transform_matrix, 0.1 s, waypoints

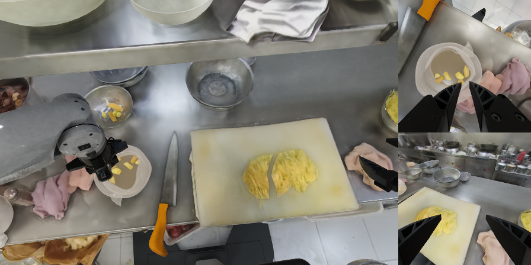R 259 -411 227, 75 32 -58, 40 -92 1, 89. L 343 268 97, -2 11 -99, -37 92 11, 27. Camera 110 29 773, 42 -5 -91, -12 -99 0
right matrix: 0.531 0.396 0.750 0.259 0.234 -0.918 0.319 -0.411 0.815 0.006 -0.580 0.227; gripper: 0.089
left matrix: -0.928 -0.372 -0.024 0.343 -0.372 0.922 0.108 0.268 -0.018 0.109 -0.994 0.097; gripper: 0.027

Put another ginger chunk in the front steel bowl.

left matrix: -0.927 -0.373 -0.036 0.335 -0.374 0.921 0.110 0.268 -0.008 0.115 -0.993 0.094; gripper: 0.026
